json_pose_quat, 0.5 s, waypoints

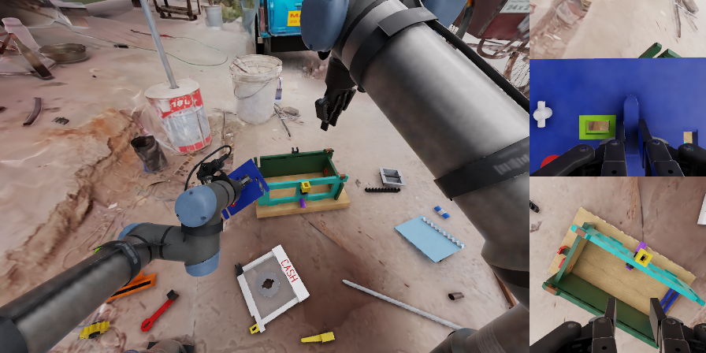R 577 -147 443, 1 0 -100, -65 76 0, 31. L 505 127 234, 73 -11 -67, 33 -80 50, 13. Camera 94 4 750, 66 6 -75, 6 -100 -3
{"right": {"position": [0.577, -0.147, 0.443], "rotation": [0.005, -0.349, 0.937, 0.001], "gripper": 0.031}, "left": {"position": [0.505, 0.127, 0.234], "rotation": [0.175, 0.876, 0.262, 0.366], "gripper": 0.013}}

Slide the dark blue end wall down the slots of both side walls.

{"right": {"position": [0.533, -0.021, 0.524], "rotation": [0.061, -0.467, 0.882, 0.019], "gripper": 0.032}, "left": {"position": [0.541, 0.062, 0.334], "rotation": [0.241, 0.791, 0.085, 0.557], "gripper": 0.000}}
